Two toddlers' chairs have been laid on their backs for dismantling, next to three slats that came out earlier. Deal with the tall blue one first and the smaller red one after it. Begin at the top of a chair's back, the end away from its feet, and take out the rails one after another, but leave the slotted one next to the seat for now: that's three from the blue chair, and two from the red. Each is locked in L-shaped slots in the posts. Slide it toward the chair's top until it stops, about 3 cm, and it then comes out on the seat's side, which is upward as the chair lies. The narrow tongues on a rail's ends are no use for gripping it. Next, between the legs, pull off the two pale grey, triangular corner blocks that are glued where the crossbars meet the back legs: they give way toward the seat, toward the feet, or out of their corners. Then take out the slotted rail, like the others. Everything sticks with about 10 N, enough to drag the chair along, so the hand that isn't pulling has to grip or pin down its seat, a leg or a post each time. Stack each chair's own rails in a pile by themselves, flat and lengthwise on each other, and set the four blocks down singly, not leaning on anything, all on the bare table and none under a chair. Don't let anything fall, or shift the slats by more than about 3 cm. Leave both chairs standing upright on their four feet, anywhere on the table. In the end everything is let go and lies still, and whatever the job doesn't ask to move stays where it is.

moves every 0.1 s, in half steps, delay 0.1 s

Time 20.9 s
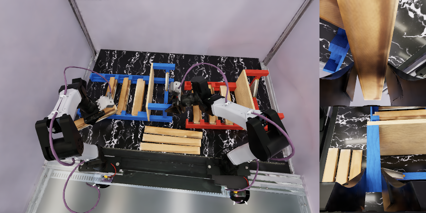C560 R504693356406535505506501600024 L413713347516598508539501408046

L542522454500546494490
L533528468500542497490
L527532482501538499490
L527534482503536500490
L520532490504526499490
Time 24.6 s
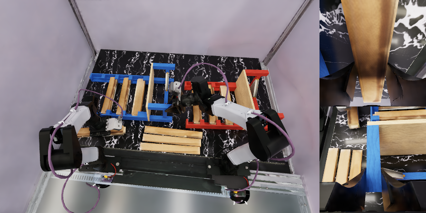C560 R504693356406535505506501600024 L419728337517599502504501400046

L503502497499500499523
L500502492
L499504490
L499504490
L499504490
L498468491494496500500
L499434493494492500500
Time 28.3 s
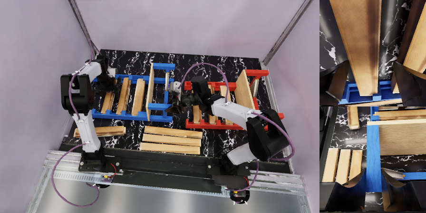C560 R504693356406535505506501600024 L427724392508599513599493490080

L472512522507498517500
L473506521507498517500
L473500521507498517500
L472496520507498517500
L473494521507498517500
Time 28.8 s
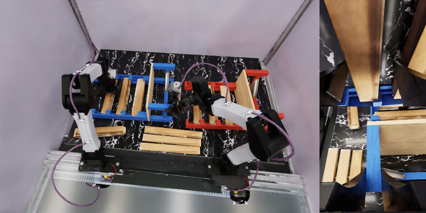C560 R504693356406535505506501600024 L427727392508599514599493490080

L472494520507498517500
L473494518507498517500
L475494517506498516500
L481494514505498512500
L487492512505500509500
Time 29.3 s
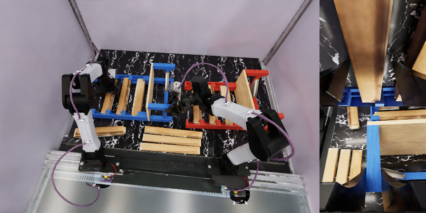C560 R504693356406535505506501600024 L425727394504599515600498491080

L491494511504500504500
L495492510
L500492508
L501494507
L501496504
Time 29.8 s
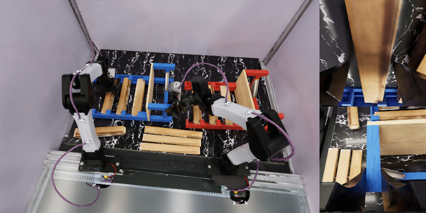C560 R504693356406535505506501600024 L424727395500599517600501491080

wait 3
L506500498
L510500496499500496500
L510500496499500496460
L510500496499500496460
L507500496499500496460
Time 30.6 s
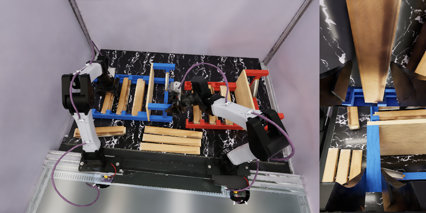C560 R504693356406535505506501600024 L424727395501599517600500491058

L502498496499500499460
L502498496499500499460
L502500496499500499460
L472500498498500507490
L439500501500500516490
L442500501499500514490
L418502504500502521490
L388502506500502530490
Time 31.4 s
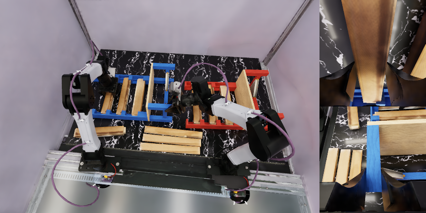C560 R504693356406535505506501600024 L425727395502599517600499491046

L389502505501502531490
L365502508502502538490
L347500508503498546490
L356500507503498543490
L362502507501502547490
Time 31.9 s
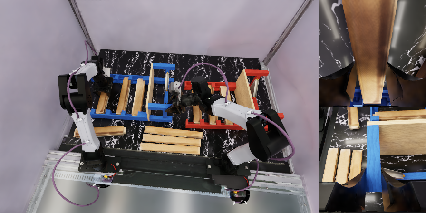C560 R504693356406535505506501600024 L417727396500598517600502492046

L359502507501504547490
L358500509501504547490
L388498506501504537490
L413498505501504528490
L433496503500502521490
L433496503500502521490
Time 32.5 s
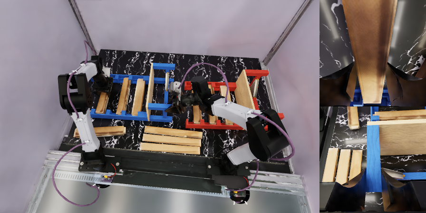C560 R504693356406535505506501600024 L417727396501599517600501491046

L449496503499502517490
L460496501501502513490
L470496500501502510490
L476496500501502507490
L483496499500502506490
L489496499500502503490
L493496498500502500490
L500496497
L506496498500502497490
L506496498
L503496497
L503496497
L500496497
L500496497
L500496497
L503496497
L501498499
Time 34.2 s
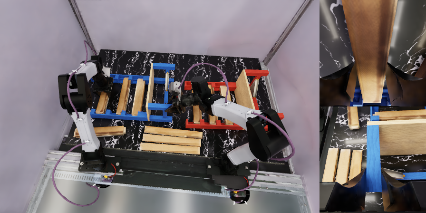C560 R504693356406535505506501600024 L417727396501599517600500491046

L500498497
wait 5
L503464497
L506430498
L509396498500504500490
L510368502504508499490
L509388492507524499490
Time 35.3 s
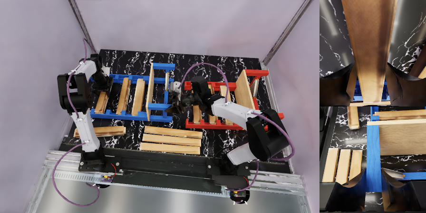C560 R504693356406535505506501600024 L417721394502599513600499491046

L509422471506538498490
L509460444501550499490
L508484428496556498490
L509494420497560500490
L507492424500562500490
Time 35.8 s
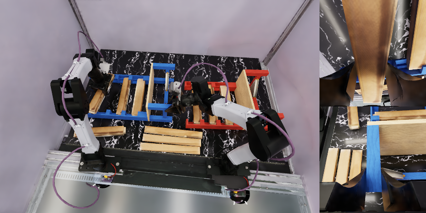C560 R504693356406535505506501600024 L418710387507599514595498469046

L506488425504562499490
L505486431506562498490
L506492428506562498490
L504496427506562498490
L505502421503562497490
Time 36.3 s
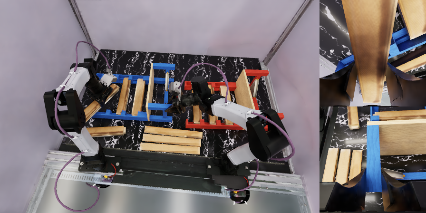C560 R504693356406535505506501600024 L419709370512599510578497438046

L505502421503562497490
L505504421503562497490
L505508418503562497490
L503510417500560497490
L503514417499560496490
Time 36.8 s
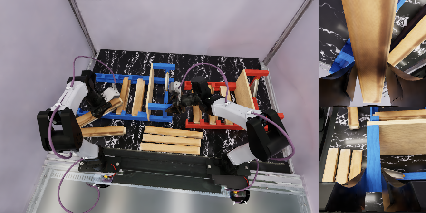C560 R504693356406535505506501600024 L419709354515598509551500414046

L503520422497560497490
L504524427497558497490
L503520449496544498490
L502522460496542498490
L502526469496542498490
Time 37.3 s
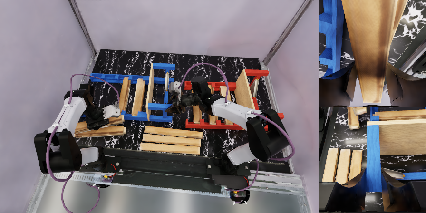C560 R504693356406535505506501600024 L419712340517598505520502402046

L501524475496532498490
L501526483496520498490
L499526496496510498490
L500532497496504498490
L499532499
